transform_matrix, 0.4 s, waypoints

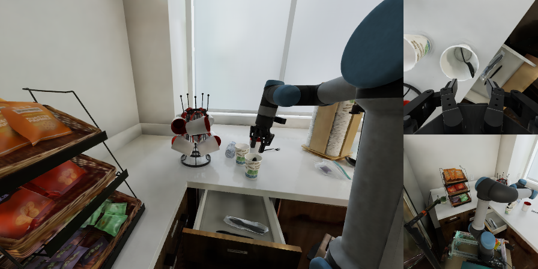R 480 -280 185, 8 15 -98, -89 46 0, 50. Camera 203 411 504, 64 -69 -34, -74 -68 0
matrix: -0.449 -0.890 0.080 0.480 -0.877 0.456 0.153 -0.280 -0.173 -0.001 -0.985 0.185; gripper: 0.050

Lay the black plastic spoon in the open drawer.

matrix: 0.016 -1.000 -0.006 0.482 -0.985 -0.017 0.171 -0.283 -0.171 0.003 -0.985 0.140
